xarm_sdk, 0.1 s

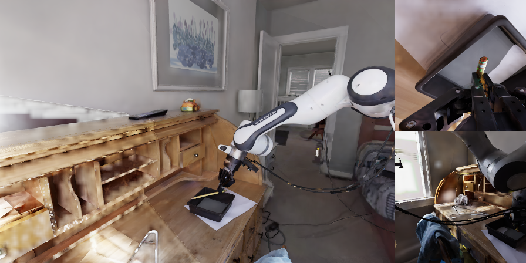R 728 62 81, 19 38 -91, -90 44 0, 8. Camera 165 670 537, 75 -63 -21, -64 -77 -1
arm.set_servo_cartesian([728.2, 62.3, 81.0, -179.8, 24.8, -116.0])
arm.set_gripper_position(76)

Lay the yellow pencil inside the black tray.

arm.set_servo_cartesian([710.6, 66.1, 97.8, -180.3, 25.1, -116.5])
arm.set_gripper_position(2)
